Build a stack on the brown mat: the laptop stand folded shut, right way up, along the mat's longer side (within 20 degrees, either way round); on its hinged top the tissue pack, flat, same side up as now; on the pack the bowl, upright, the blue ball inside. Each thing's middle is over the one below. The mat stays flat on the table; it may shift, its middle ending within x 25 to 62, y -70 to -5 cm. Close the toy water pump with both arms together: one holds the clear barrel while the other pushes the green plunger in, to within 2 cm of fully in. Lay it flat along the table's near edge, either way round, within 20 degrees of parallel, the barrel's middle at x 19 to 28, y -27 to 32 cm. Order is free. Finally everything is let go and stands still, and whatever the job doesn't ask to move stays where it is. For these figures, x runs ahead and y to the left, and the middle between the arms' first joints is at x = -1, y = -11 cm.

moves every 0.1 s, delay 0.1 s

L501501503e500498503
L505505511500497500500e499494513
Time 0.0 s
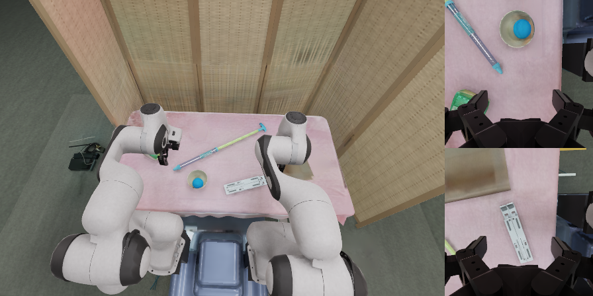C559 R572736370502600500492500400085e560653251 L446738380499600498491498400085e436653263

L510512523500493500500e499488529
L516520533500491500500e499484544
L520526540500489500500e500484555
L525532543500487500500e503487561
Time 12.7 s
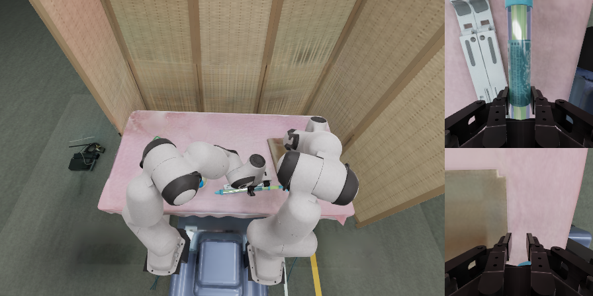C559 R619783382503595470508470405021e574651315 L546796360500600500509500400026e469655322

L500512489
L500512494
L500513496
L500514495
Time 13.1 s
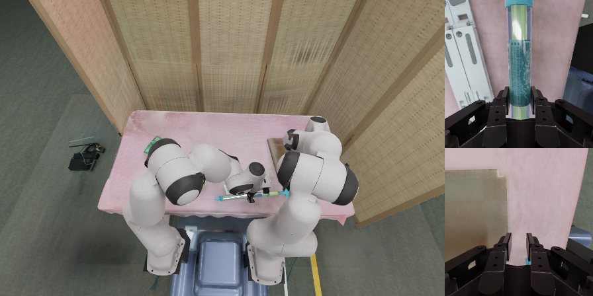C559 R619783382503595470508470405021e574651315 L545803353500600500509500400026e472656323

L500511497
L500507498
L500506498
L501507499
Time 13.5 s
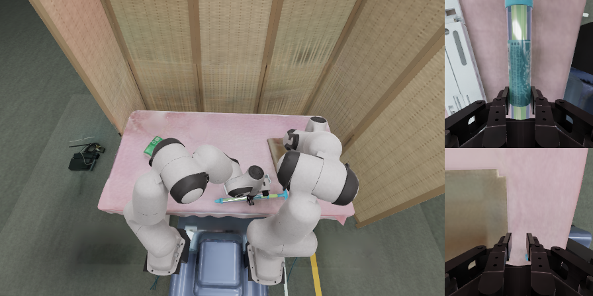C559 R619783382503595470508470405021e574651315 L545807352500600500509500400026e474658325

L500508500
L500507501
L501505501
L501503501
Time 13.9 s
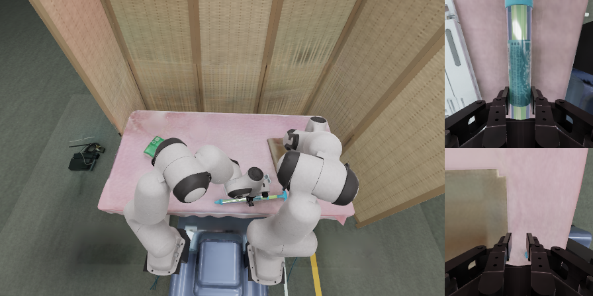C559 R619783382503595470508470405021e574651315 L545810351500600500509500400026e476659326

L500502501
L500502500
hold
hold
hold
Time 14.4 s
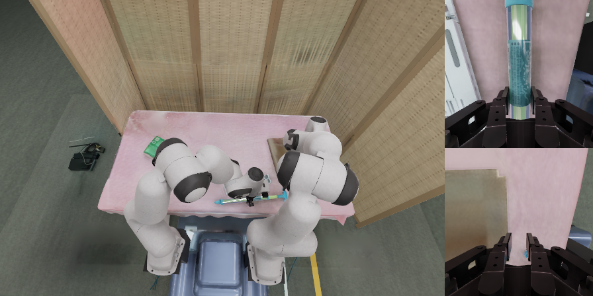C559 R619783382503595470508470405021e574651315 L545810351500600500509500400026e476660326

L500501501500500500529
L500500501500500500529
L500500500500500500529
L500500500500500500521
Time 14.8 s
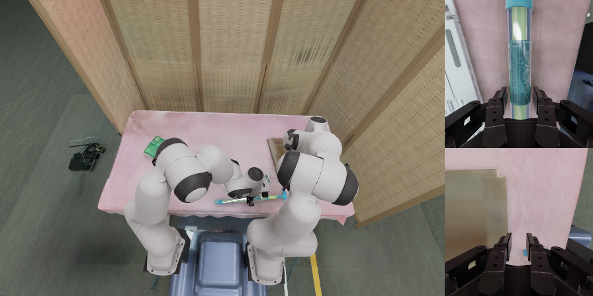C559 R619783382503595470508470405021e574651315 L545810351500600500509500400039e477660326

L500500500500500500511
hold
hold
hold
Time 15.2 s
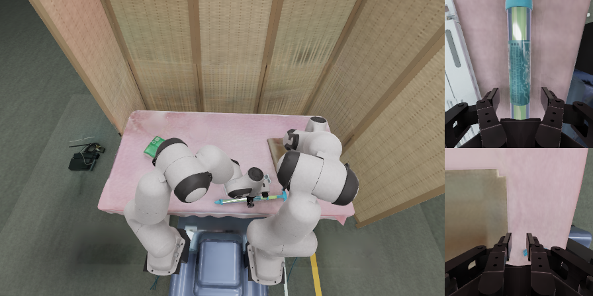C559 R619783382503595470508470405021e574651315 L545810351500600500509500400055e476659325

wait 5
L500482501
L500464502
L498451506
L497454509
L499462514
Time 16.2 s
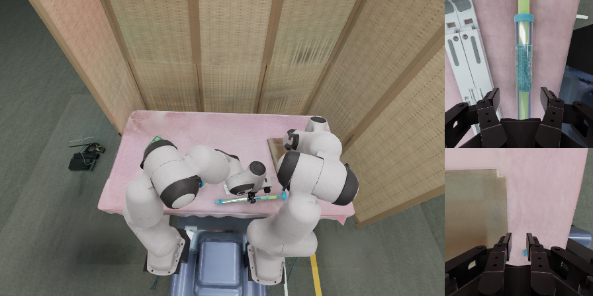C559 R619783382503595470508470405021e574651315 L546795354501600501509501400055e468654320

L500463517
L500477510
L499494501
L499505496
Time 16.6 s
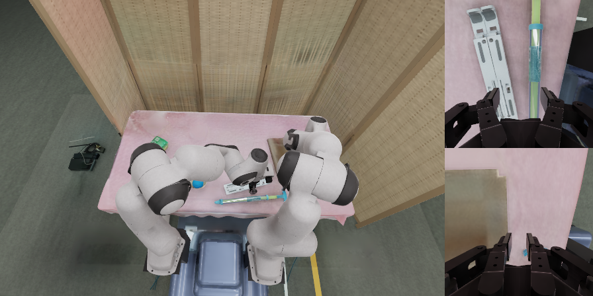C559 R619783382503595470508470405021e574651315 L546783359500600501509501400055e462650315

L500502499
hold
hold
hold
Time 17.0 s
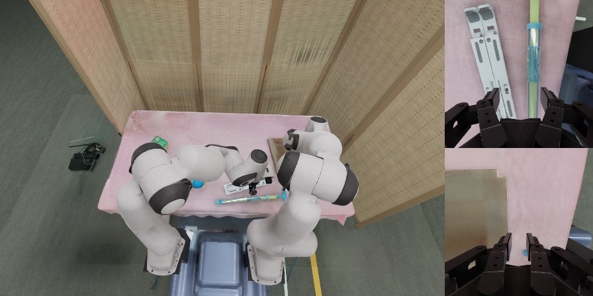C559 R619783382503595470508470405021e574651315 L546784359500600500509500400055e463650315

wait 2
L499500501e500500501
L498500506499500501500e501501503
L496500514499501501500e501502507
L494500523498502501500e502503511
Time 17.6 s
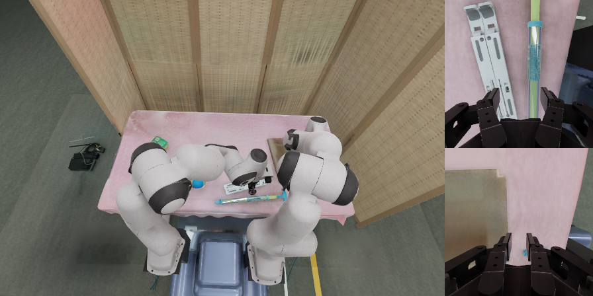C559 R619783382503595470508470405021e574651315 L545784360500600499509500400055e463651316

L491502530497502501500e502504514
L488502535496502501500e502505516
L485501540496503500500e501506519
L480500545495504500500e499507521
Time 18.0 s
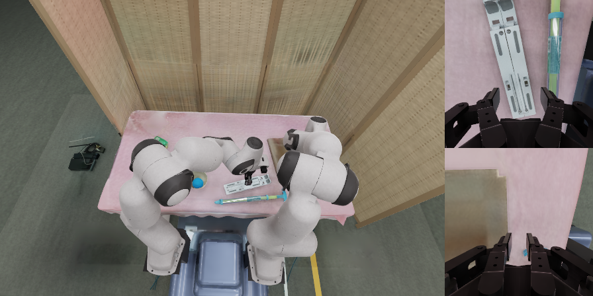C559 R619783382503595470508470405021e574651315 L540784373498600495506495400055e463652322

L475501549495504499500e497508523
L471501551494504499500e496509525
L465502552494505498500e494510526
L459502554493505497500e492511527
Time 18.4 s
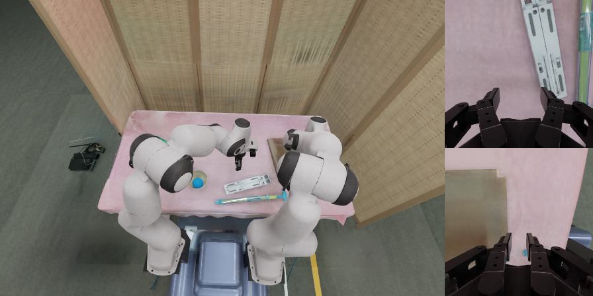C559 R619783382503595470508470405021e574651315 L529784395499599488499488401055e461655331

L454502554494505496500e489512528
L448502553494506496500e486513528
L444502550494506495500e484514528
L439502548494506493500e481515527
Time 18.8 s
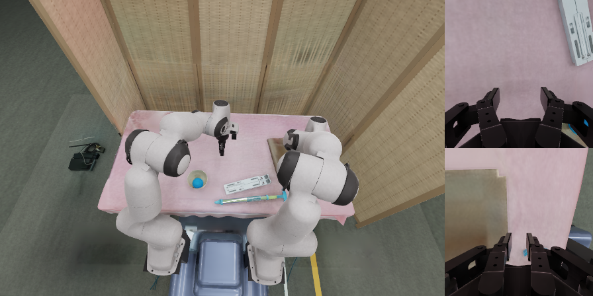C559 R619783382503595470508470405021e574651315 L511784415502598480491481402055e457659341

L434503545495506492500e478516526
L430503540496506491500e476516524
L428502534497506491500e474516522
L427502529498506490500e473517520
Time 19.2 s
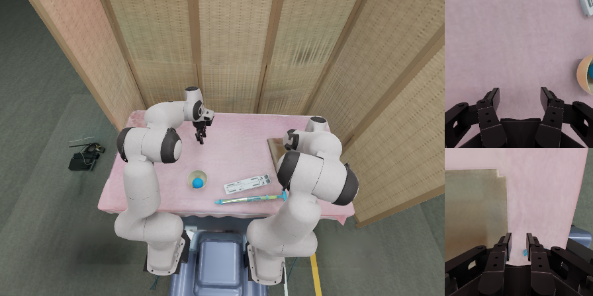C559 R619783382503595470508470405021e574651315 L482785434511595472480475405055e447665351

L425503525498506490500e471518518
L425503520499506490500e470519517
L427503515500506490500e470518514
L429502509502505490500e471516510
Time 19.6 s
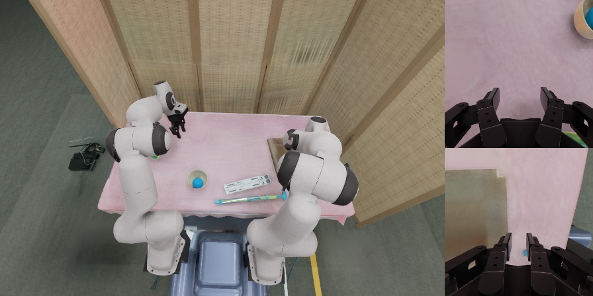C559 R619783382503595470508470405021e574651315 L446786446524592469467478408055e433673359

L432502505502505490500e471516507
L436503501503505491500e472516506
L441503498503505491500e474516505
L446502496504504492500e477514502
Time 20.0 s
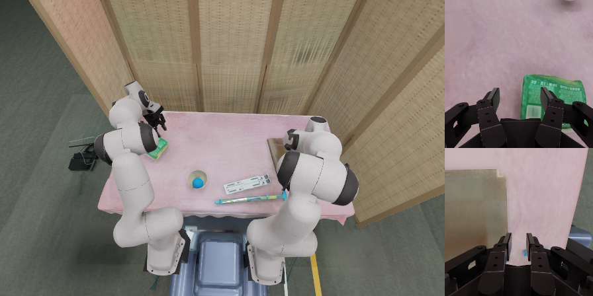C559 R619783382503595470508470405021e574651315 L417786448536589470457487411055e421679362

L452502494503504494500e479513501
L458502494503504495500e481512501
L467502494502503495500e485510501
L473502495502502496500e488508500
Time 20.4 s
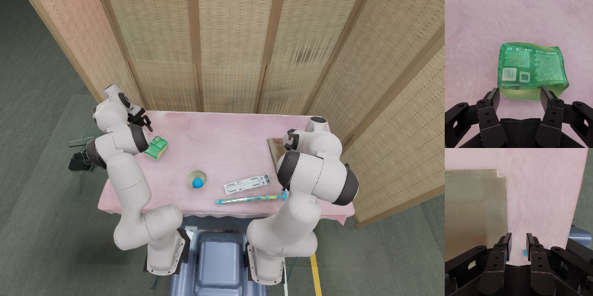C559 R619783382503595470508470405021e574651315 L399786446542586472451495413055e412683362

L481502496502501498500e492505500
L490502498e496502500
L497501500e500501501
hold
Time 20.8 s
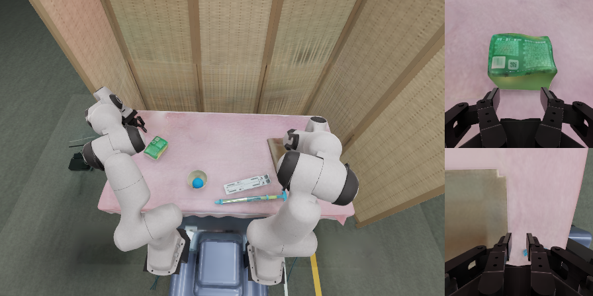C559 R619783382503595470508470405021e574651315 L390787444546585474450500413055e408685361

hold
L499502499
L499502499
hold
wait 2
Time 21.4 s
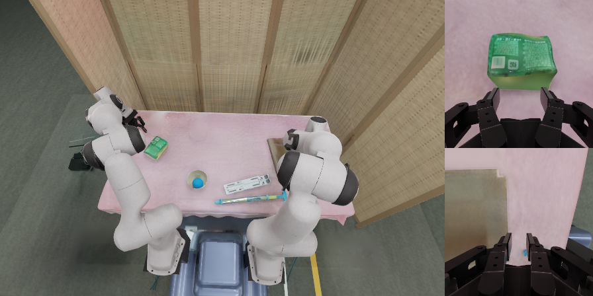C559 R619783382503595470508470405021e574650315 L390787444545585474450500413055e409685362

R489501502501499502500e498499498
R461505507504497506500e494497494
R426509511508496511500e488494488
R400511507510495515500e484493482
R392509497510495516500e483492477
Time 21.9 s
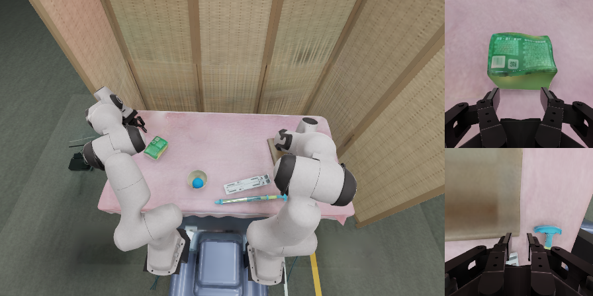C559 R597785385493597477516479404021e571649312 L390787444545585474450500413055e409685362

R398507486510496514500e485492474
R412507477509497512500e487494473
R431507473507498509500e489495476
R453506476505499506500e492497482
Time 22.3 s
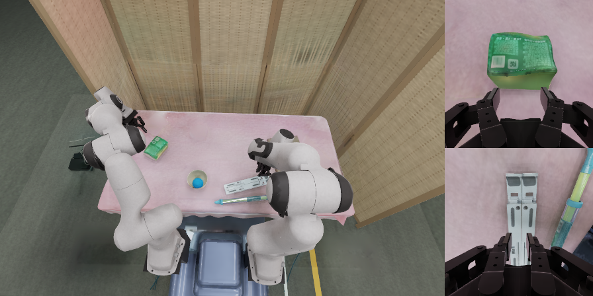C559 R556788380475596489525495403021e564646302 L390787444545585474450500413055e409685362

R474503486503500503500e496499489
R492501495e499500496
hold
R502500502
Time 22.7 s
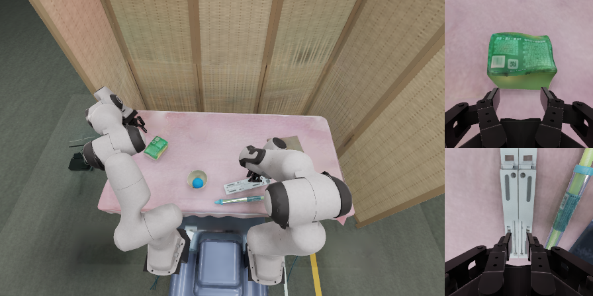C559 R546789374471596493525500403021e562646297 L390787444545585474450500413055e409685362

hold
hold
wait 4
R500512500500500500540
R500523500500499500540
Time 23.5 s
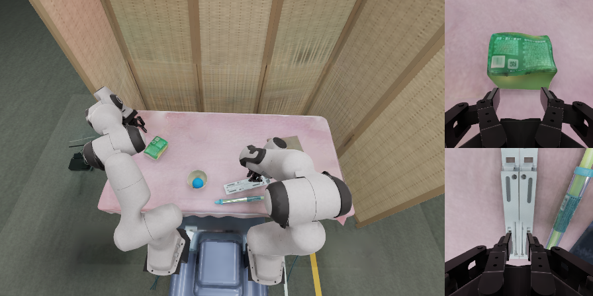C559 R547790375471595492525500403023e562646299 L390787444545585474450500413055e409685362

R500531501500500500540
R499528502500500500540
R498523503501500500540
R499520502501500500534
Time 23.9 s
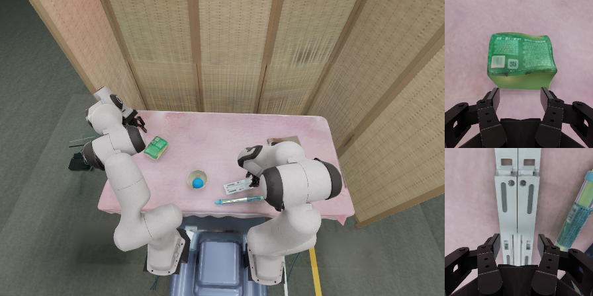C559 R547801375471595491526499403055e561648311 L390787444545585474450500413055e409685362

R499517501501500500526
R499508501501500500517
R500506501501500500509
R500507501
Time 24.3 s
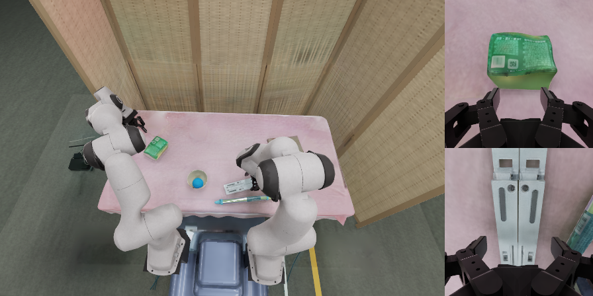C559 R547807375472596492527500404085e560651318 L390787444545585474450500413055e409685362

R500509501
R500509501
R500506501
R500507500
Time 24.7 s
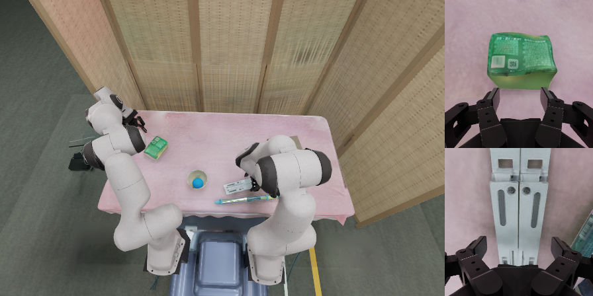C559 R547810375471595492527500404085e559653322 L390787444545585474450500413055e409685362

R500507501
R500504501
hold
hold
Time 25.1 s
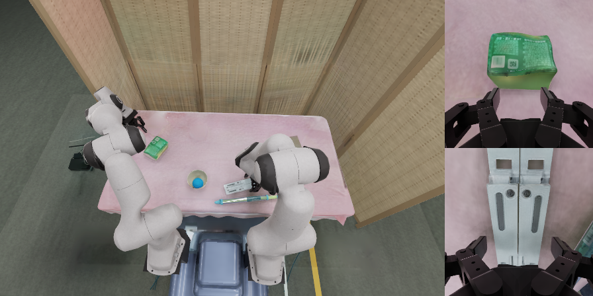C559 R547812375471595492527500404085e559654324 L390787444545585474450500413055e409685362

hold
hold
hold
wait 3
R500500500500500500460
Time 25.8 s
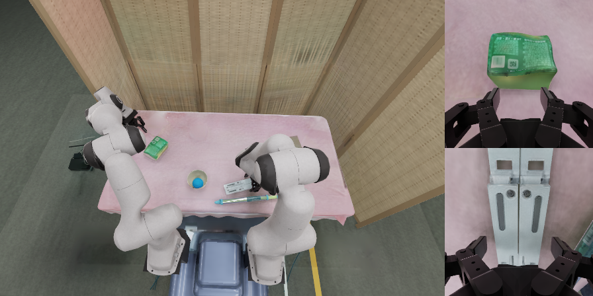C559 R547812375471596492526500404085e559654324 L390787444545585474450500413055e409685362

R500500500500500500460
R500500500500500500460
R500500500500500500460
R500500500500500500460
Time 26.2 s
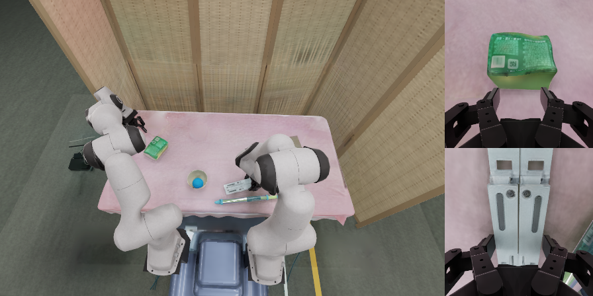C559 R547812375471596492526500404060e559654324 L390787444545585474450500413055e409685362

R500501500500500500460
R500500500500500500460
R500500500500500500460
hold
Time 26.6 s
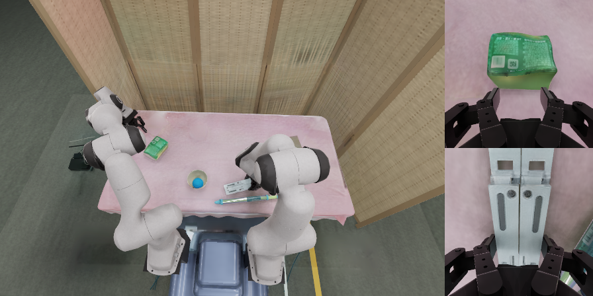C559 R547812375471596492526500404057e559654324 L390787444545585474450500413055e409685362

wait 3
R500489500
R500478500
R500469499
R500470498
R501485498
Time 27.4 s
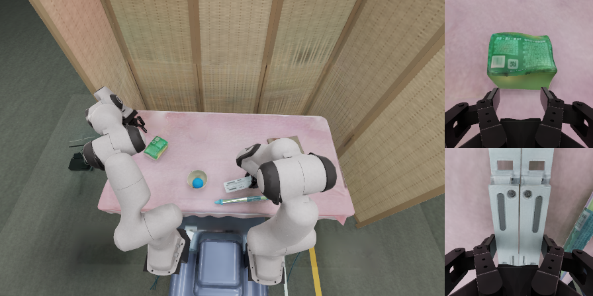C559 R547805375471596493526501404057e560650316 L390787444545585474450500413055e409685362

R501496499
R501502499
hold
hold
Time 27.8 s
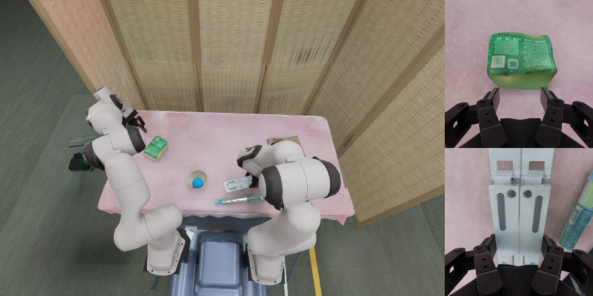C559 R547801375472596492526500404057e561648311 L390787444545585474450500413055e409685362

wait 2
R501499503500498500490e500501502
R502498511501494501490e501502506
R506497522502488501490e502504513
R511497532503483501490e504507520
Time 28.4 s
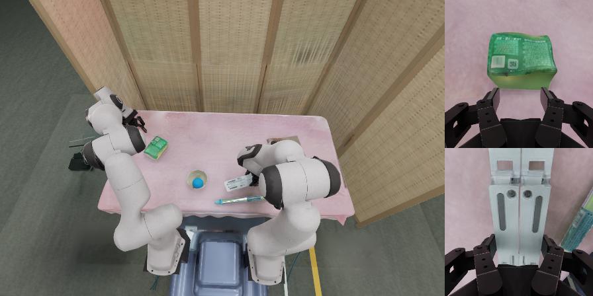C559 R547800378472596492533502406057e561649312 L390787444545585474450500413055e409685362

R518497539503478501490e506509524
R525496543504474502490e509511527
R533496546504472501490e511513529
R544496545503471500490e514515529
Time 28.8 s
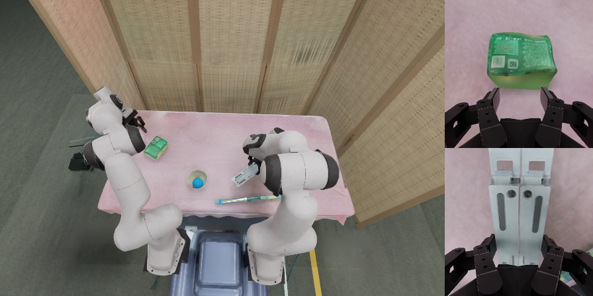C559 R556798394474596489564509424057e564653322 L390787444545585474450500413055e409685362

R552496543502469498490e517516529
R560496540501469498490e520518528
R566496535500471497490e522519526
R569497528498472497490e523520523
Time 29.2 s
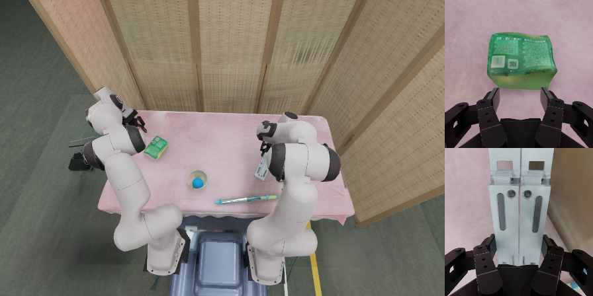C559 R581796411484597482592508461057e571659332 L390787444545585474450500413055e409685362

R569496522497474496490e523520520
R566496516496478496490e522519517
R560496512496481497490e520517514
R550497507495485498490e517515511
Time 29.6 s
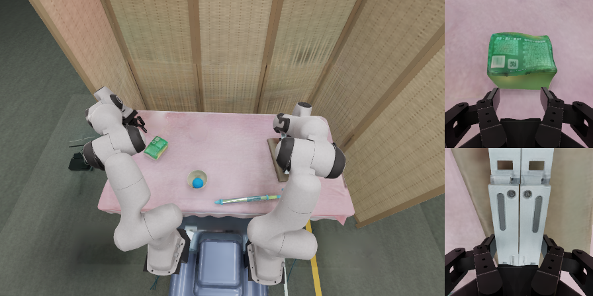C559 R610795419497597475600502497057e580666340 L390787444545585474450500413055e409685362

R538498504496489498490e513512508
R521498502498494499490e507506504
R505499501e502502501
hold
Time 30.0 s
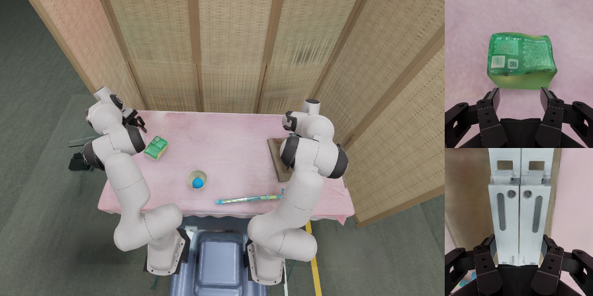C559 R625794420503596471599500511057e585671343 L390787444545585474450500413055e409685362

R498501500
hold
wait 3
R500513500
R499524500
